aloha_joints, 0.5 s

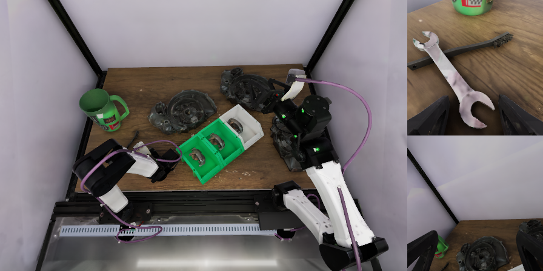R joints 12 43 52 -9 -13 26, 280 -202 413, 90 43 0, 38 -81 -44, 85. L joints -47 98 25 -11 -58 -83, 244 259 15, 65 55 -51, 64 -77 -1, 52. Camera -141 -13 916, 46 -1 -89, -6 -100 -2
[-0.828, 1.718, 0.435, -0.192, -1.006, -1.447, 0.61, 0.213, 0.746, 0.909, -0.164, -0.229, 0.462, 1.00]

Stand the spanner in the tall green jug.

[-0.827, 1.727, 0.440, -0.182, -0.992, -1.443, 0.61, 0.213, 0.746, 0.909, -0.164, -0.229, 0.462, 1.00]
